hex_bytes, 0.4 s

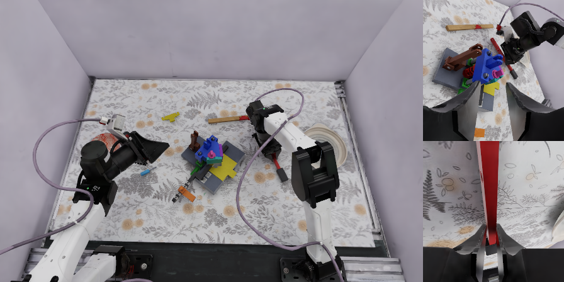R 232 886 388, 29 96 3, 91 -28 31, 12. L -154 675 336, 65 18 74, 61 -71 -36, 34. Camera 909, 0 89 46, 100 0 0

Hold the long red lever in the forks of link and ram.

8057FB7F8800800800FFF800800800800800800A15
